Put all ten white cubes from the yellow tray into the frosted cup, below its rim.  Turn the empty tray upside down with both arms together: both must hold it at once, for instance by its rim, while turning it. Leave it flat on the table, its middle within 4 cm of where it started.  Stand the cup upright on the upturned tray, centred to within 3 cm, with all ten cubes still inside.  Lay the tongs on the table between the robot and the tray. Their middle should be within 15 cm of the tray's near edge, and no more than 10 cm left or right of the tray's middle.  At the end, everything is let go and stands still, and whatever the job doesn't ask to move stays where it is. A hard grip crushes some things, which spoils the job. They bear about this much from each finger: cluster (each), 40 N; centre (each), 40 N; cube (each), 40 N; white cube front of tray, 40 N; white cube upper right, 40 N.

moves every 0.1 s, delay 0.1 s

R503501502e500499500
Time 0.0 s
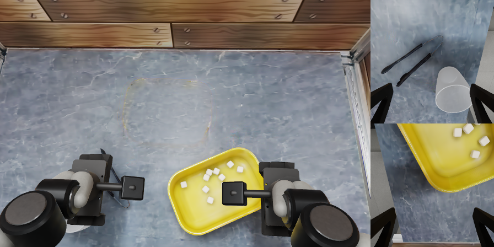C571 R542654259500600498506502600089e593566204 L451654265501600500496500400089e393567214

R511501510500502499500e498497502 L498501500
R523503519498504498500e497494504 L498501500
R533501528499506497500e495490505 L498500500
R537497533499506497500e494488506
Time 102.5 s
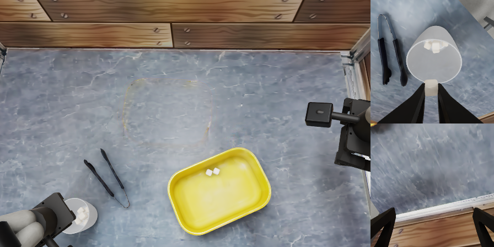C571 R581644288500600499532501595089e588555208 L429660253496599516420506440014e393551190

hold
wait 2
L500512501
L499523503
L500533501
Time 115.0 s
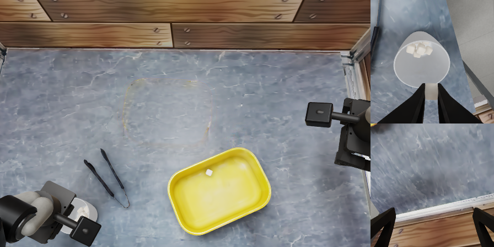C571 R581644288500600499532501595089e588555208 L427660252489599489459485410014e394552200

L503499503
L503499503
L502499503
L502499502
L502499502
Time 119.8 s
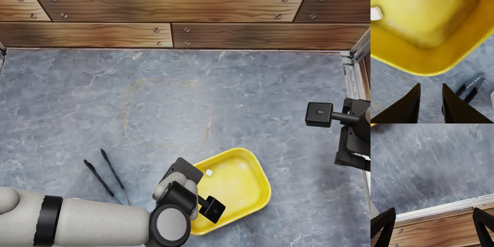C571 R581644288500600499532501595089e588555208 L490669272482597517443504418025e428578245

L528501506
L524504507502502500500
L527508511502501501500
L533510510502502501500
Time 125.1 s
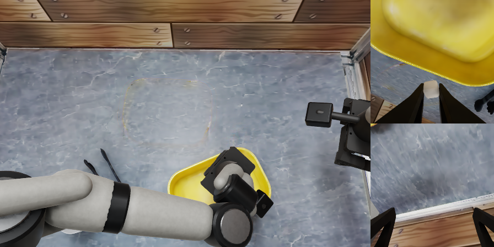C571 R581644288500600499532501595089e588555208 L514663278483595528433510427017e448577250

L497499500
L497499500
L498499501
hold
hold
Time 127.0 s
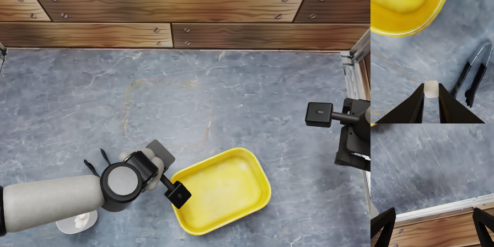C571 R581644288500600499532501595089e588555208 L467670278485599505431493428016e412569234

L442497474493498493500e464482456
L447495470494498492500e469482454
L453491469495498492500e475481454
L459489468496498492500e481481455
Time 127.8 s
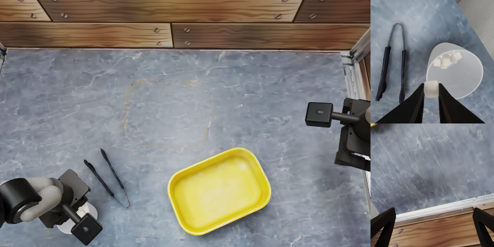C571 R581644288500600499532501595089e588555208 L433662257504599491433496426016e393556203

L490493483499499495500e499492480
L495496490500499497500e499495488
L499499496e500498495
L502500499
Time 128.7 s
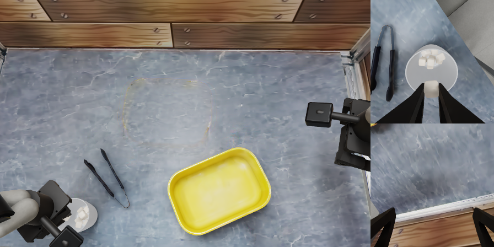C571 R581644288500600499532501595089e588555208 L430660253508599491434498425016e393553196

hold
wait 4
L501511499
L501521498
L502531496
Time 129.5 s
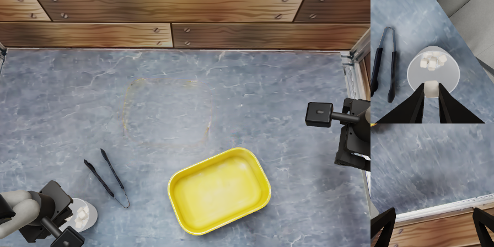C571 R581644288500600499532501595089e588555208 L431663252510599491434500425016e393555198

L501534495
L502530496
L502526496
L501516498
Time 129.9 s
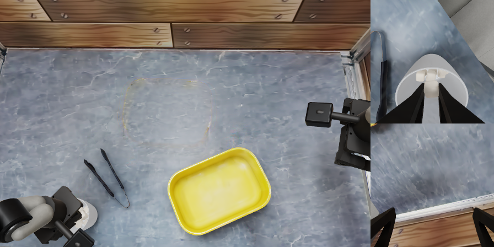C571 R581644288500600499532501595089e588555208 L432674251510599491434499425016e392559203

L500509498
L499504500500500500514
L498503500500500501509
L499502500
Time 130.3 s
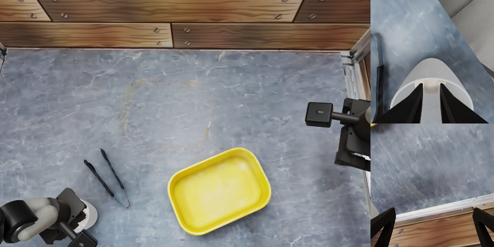C571 R581644288500600499532501595089e588555208 L432676251510599491434499425025e392561205

hold
L499502500
L499502500
L499490501
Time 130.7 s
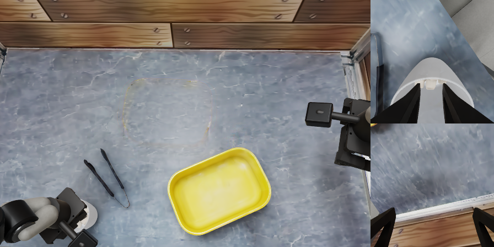C571 R581644288500600499532501595089e588555208 L432676251509599491434499425025e392560204

L497478502
L496466504500500500525
L493462505500499500525
L495474506501499500515
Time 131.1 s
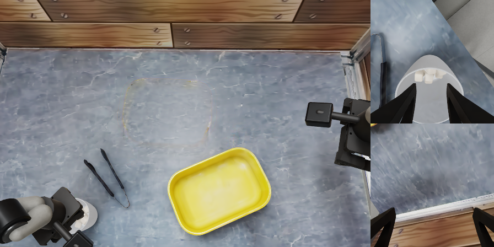C571 R581644288500600499532501595089e588555208 L431667250509599489433498425048e392557201

L497489505
L500498500
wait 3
R497501501499499501500e500501502
R491507503498496504500e498504506
R482515506497493507500e496508512
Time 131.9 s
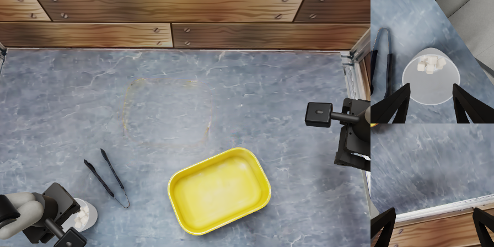C571 R580645289499600498529502596089e587556210 L430664252509599490434499425049e392555198

R472521508496490510500e494513518
R463528508494487514500e492518523
R456530508494486516500e489522526
R452529508494485517500e487524527
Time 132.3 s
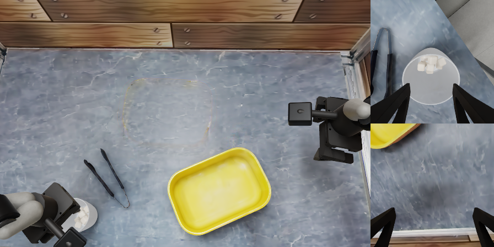C571 R567654293482598492512510599089e585562217 L430664252509599490434499425049e392555198

R447528505495484519500e484526527
R446526503496484520500e483527526
R447523499496484519500e481528524
R450520497497485519500e481527521
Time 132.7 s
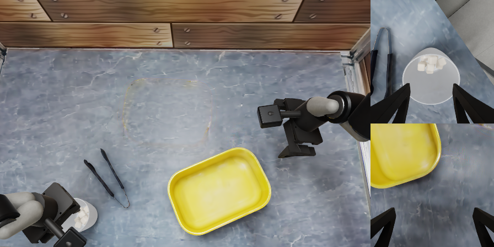C571 R547664296460590481486514598089e579571227 L430664252509599490434499425049e392555198

R453516497499487518500e481525519
R460512496499489515500e482522515
R467509495499490513500e484519512
R475506496500493510500e488515509
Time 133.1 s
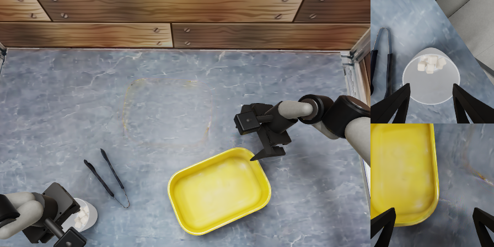C571 R532668295447580474469509594089e573579233 L430664252509599490434499425049e392555198

R486504498500496506500e493509505
R495501499e497504502
R499500500
hold
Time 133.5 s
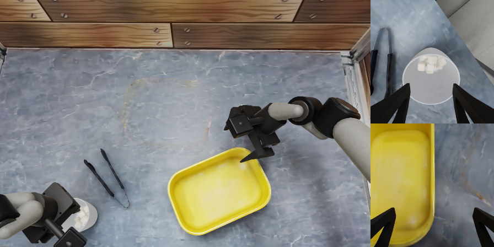C571 R527669294442577472463506593089e570582236 L430664252509599490434499425049e392555198

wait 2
L503500502500499499500e500501501
L512501507501497496500e500503505
L525503513502493491500e500507511
L537504520503489487500e500511517
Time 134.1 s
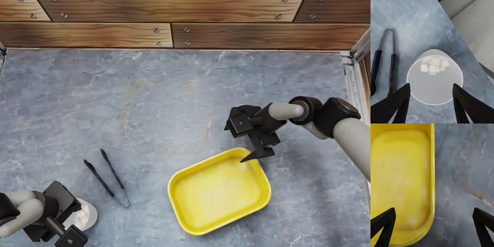C571 R527669294442576471463507593089e570582236 L435663254516598491438503422049e393556200

L545504527503485484500e500515522
L549503531502482482500e501518525
L552504532501480482500e503521527
L553504532500478482500e504524528
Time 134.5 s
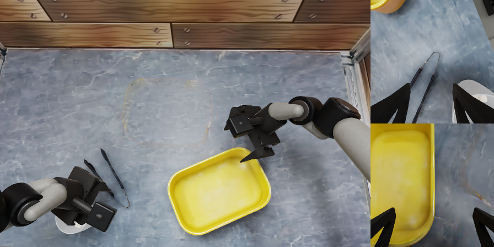C571 R527669294442576471463507593089e570583236 L452664263537593499458516410049e393561207

L552504531498476482500e506526528
L548506528496475484500e508527528
L544508524494476487500e509528526
L541509519492478489500e510528524
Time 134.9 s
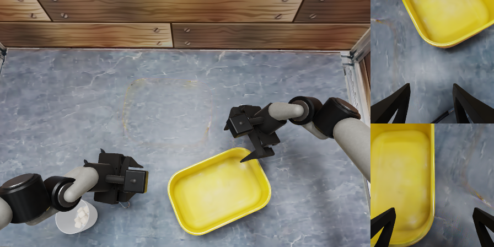C571 R527669294442576471463507593089e570583236 L472664275557582511496516401049e396570217

L537511514491479490500e511527522
L532512508490481493500e511525519
L527512503490485495500e511523515
L523509502492488496500e509519512
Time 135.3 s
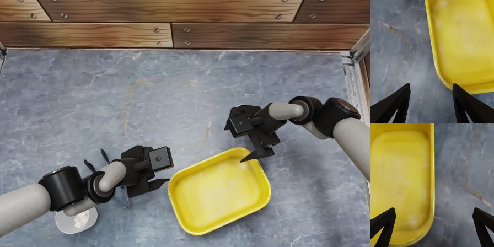C571 R527669294442576471463507593089e570583236 L487667280562576518528499404049e400581225

L516509500493491498500e508514509
L509506499496495500500e505509506
L503503500e502504503
L500502500
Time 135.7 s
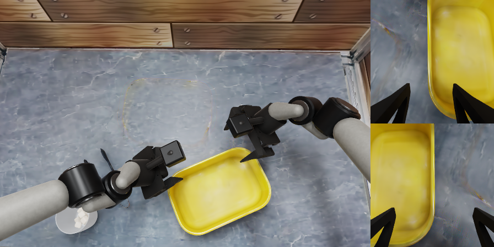C571 R527669294442576471463507593089e570583236 L492669279562576518536493407049e403585228

L500503500
L500503500
L500502500
hold
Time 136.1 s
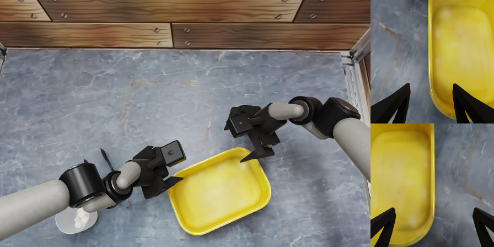C571 R527669294442576471463507593089e570583236 L492669279562576518536493407049e403585228

hold
hold
R494509496500500500494 L507510503500499500496
R489516492500499500494 L513517505
R487519491500499500489 L516517504
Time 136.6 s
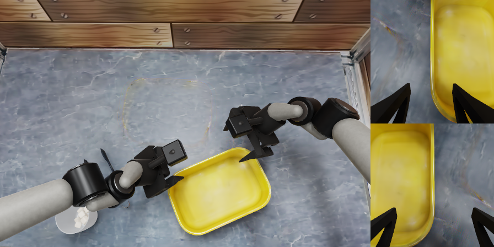C571 R525671294441576472463506593083e570583236 L494673280561577519538493408046e404587230

R492515492500499499493 L511509504
R493512494500500499489 L507507505501500500494
R494510495500500499489 L506508505501500500494
R493511494500500499489 L507508504501500500489
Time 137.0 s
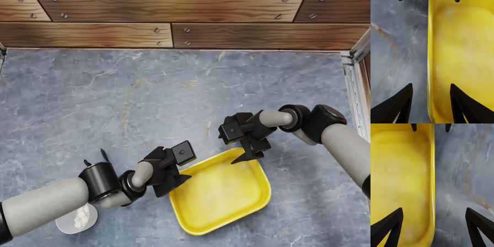C571 R522676292442576471463506593065e569586236 L498677281562576519537492408040e408592232

R494510495500499499489 L506505503501500500490
R495508496500499500489 L504503504501500500494
R495506497500500500489 L503503504
R498506497500500499489 L502504504
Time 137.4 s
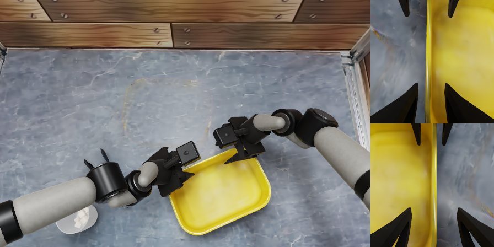C571 R520678291442576471462506592048e568587237 L500679282562576519538492408030e409595233

R498505498500500499489 L503504502
R498505498500500499489 L502503502
R499506498500500499492 L502501503
R500506498 L501501503
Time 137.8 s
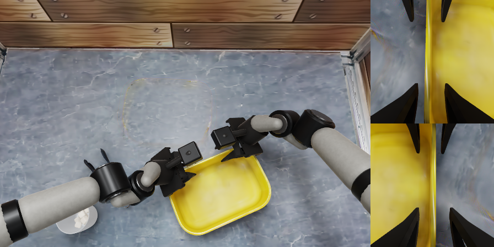C571 R519679291442576470462506592033e568588237 L501681282562576518538492408030e410596233

R500505498500501499489 L501500503501500500494
R501503499500501499494 L500500502501500500494
R502503499500500499489 L500499503501500500489
R502502499500500499489 L499499503501500500489
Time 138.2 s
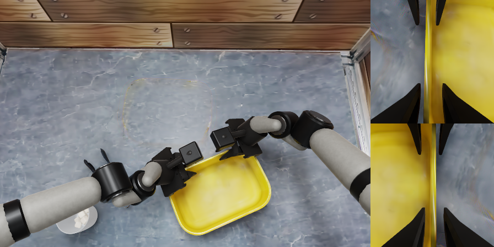C571 R519680290442576471462506592020e567588237 L501681282562576519538492408023e411597233

R501502499500500499490 L499499503501500500489
R501502499500500499494 L500499502501500500492
R501501500500500500495 L500499501500500500493
R500500500501500500495 L500500500500500500495
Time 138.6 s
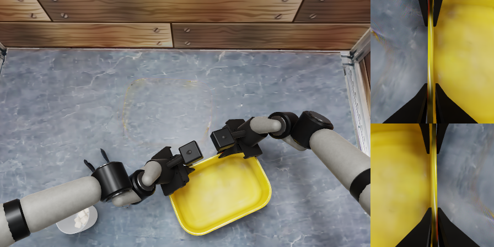C571 R519680290442576471462507592007e567588237 L501681282562576519538493408009e411597233

R500500499500500500495 L500500500500500500495
R501501499500500500495 L501499499500501500495
R500501499500499500504 L501500498500501500504
hold
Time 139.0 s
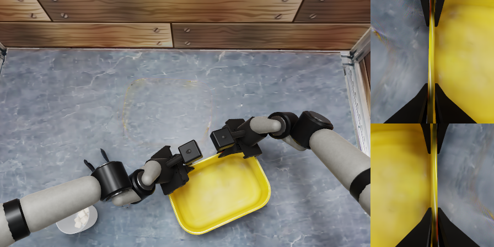C571 R519680290442576471463506593006e568588237 L500681283562576520538493408008e410597233

hold
hold
R501492499503501501500 L500492500503501502500
R501484498507502503500 L500483500506502503500
R501476496511503505500 L501474500512504505500
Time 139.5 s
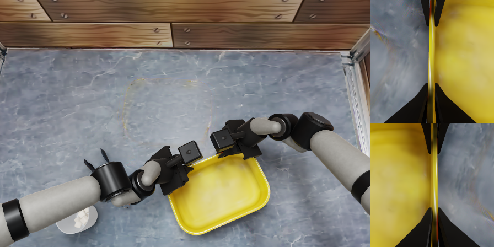C571 R518679289441576473463504593007e569587235 L500680282560577520537495407008e410595233

R502471498515504506500 L502469503517505506500
R503471497517505507500 L503469502518505506500
R504474496517505507500 L503472501518505505500
R503475497517505506500 L502474501518505505500
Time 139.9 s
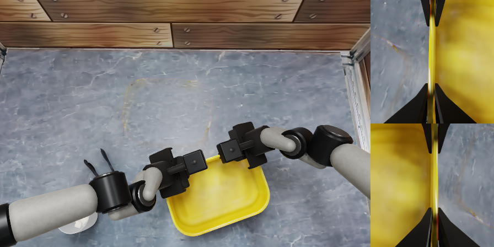C571 R519669288433574497471478593007e578577228 L500669282556575535530521407008e408589233

R502476497517504506500 L502475501518504505500
R502477498517504505500 L501475502518504505500
R501478498517504505500 L501476502518505505500e495498494
R501481498517505505500 L501479502518505505500e494502493
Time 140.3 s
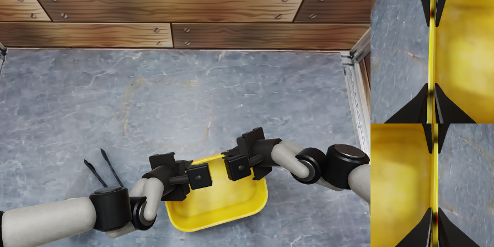C571 R520661287429568516478457587007e583571221 L500662283554570548522543413007e407585232

R501483498517505505500 L502482501517504503500
R501485497517504504500 L500484501517504503500
R500486498516504504500 L500485502518505503500
R499486500517505504500 L500485504519505503500e494509492
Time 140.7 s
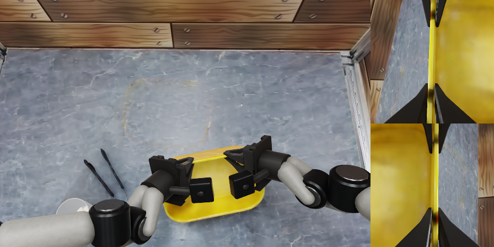C571 R520655286427558537487435575007e586568216 L500655283554559560514564425007e406586230

R499488500517505503500 L500487503518505503500e493514491
R499492499517504503500 L500493501516504502500
R499493501517504503500e508514492 L499495503516504502500
R499495502517505503500e516527484 L499497503517504502500
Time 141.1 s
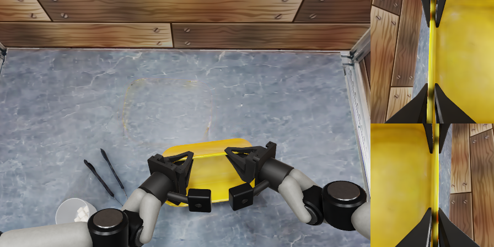C571 R520650287429541557494416553007e589571212 L500650286557541571505584446007e404590227

R500499500516505503500 L499498504517504502500e495525487
R502503499516506503500 L499503503516504501500
R502507497516506503500 L499506501515505501500
R502511496515506502500 L500508501516505500500
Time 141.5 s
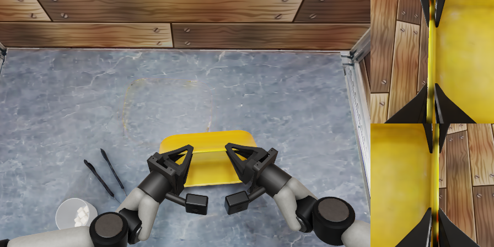C571 R520648289432526569497406533007e594584204 L500648289561525576502595467007e403598224

R501513495515506502500 L500509501516505500500e500539478
R500511496515506502500 L501508501516505500500
R500509497514505502500 L500508501515505500500
R500507499513505502500 L499506503514504500500
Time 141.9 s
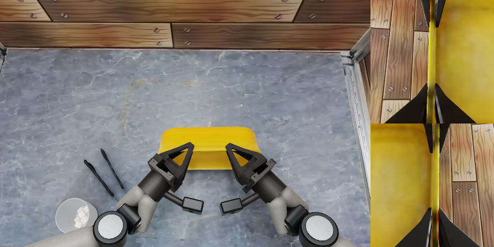C571 R521650289437507577499400508007e594607192 L501649290566506575500600492007e403611217

R500506499511504502500e477549468 L499505503511502499500
R500504500510504501500 L499504503510502499500
R499503500505502501500 L498504502506501499500e510527478
R500504500504501501500e479525484 L498506501505500499500e511524481
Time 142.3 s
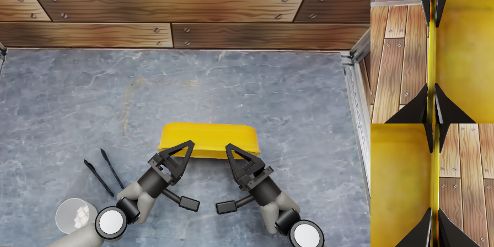C571 R520651290442493581499400491007e585626180 L501650292570493571500600510007e407625208

R501502502506501500500e471532480 L500506502505501499500
R500503502505502501500 L499504504505501499500
R499503500 L498503502e509514489
Re493506496
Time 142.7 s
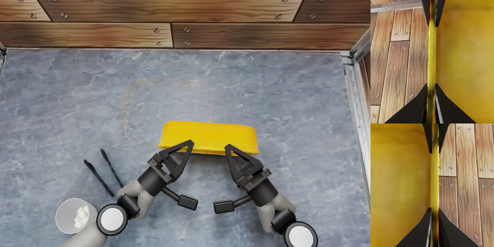C571 R521652290442489581498401485007e577634176 L501652292571488569501599515007e410631203

R501498501e494505496
R501498501 L499499502
R501498501 L498499502
L499499501
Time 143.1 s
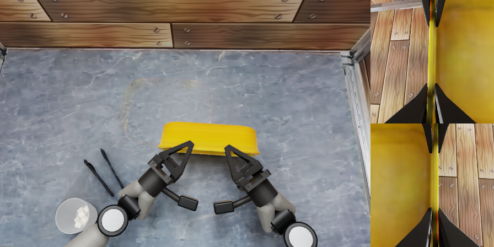C571 R521652290442489581498401485007e576635175 L501652292571488569502599515007e411633201

hold
L499499501
L498499501
hold
R501503500500501500509 L499504500499499500509
R501508500499501500500 L499508500
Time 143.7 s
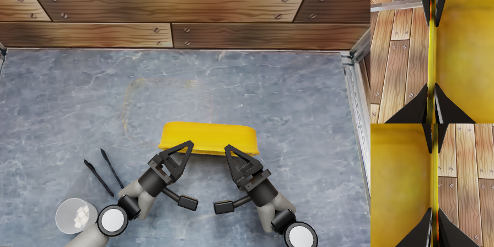C571 R521652290442489581498401485007e575636175 L501652292571488569502599515007e411633201

R500508499e487510492 L500508499
R500507498e484512490 L499507498499500501500e508512486
R500505495 L499505494e508512482
R500505492 L500507490
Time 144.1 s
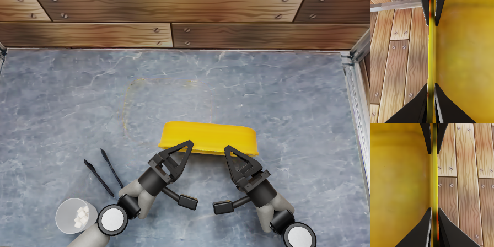C571 R520653289442488581500401485007e572638173 L501653293571488570502599516007e413635199

R501506489498501499500 L502507485498501499500
R501507486e488506481 L501507484
R500509485e484508479 L501508482498501500500e503506479
R500509486498501500500 L500508482e505507477
